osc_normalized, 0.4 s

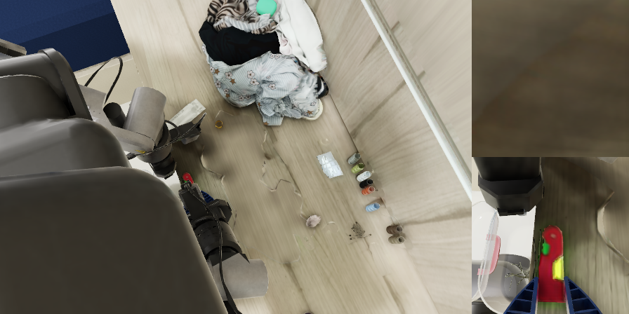R 118 126 13, -2 70 -71, 100 3 0, 22. L 69 250 -58, -7 -7 -100, 21 -98 5, 3. Camera 157 -24 909, 10 22 -97, 91 -41 0

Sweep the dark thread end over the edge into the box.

[-0.140, 0.007, -0.003, -0.006, 0.003, 0.074, 1.00, 0.000, 0.000, 0.000, 0.000, 0.000, 0.000, 1.00]
